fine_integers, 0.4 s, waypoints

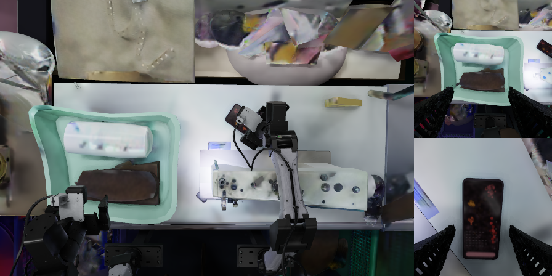R 474 -177 35, 17 27 -95, 84 -55 0, 93. L 275 289 316, 49 2 -87, 0 -100 -2, 94. Camera 462 -12 1098, -3 -1 -100, 1 -100 1
47409,-17686,3549,-26011,-14108,-4244,9344,27477,28907,31634,-30144,68,-7962,9400

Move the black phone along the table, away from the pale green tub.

46727,-17707,402,-26143,-13739,-3493,9398,27472,28902,31641,-30145,68,-7966,9400
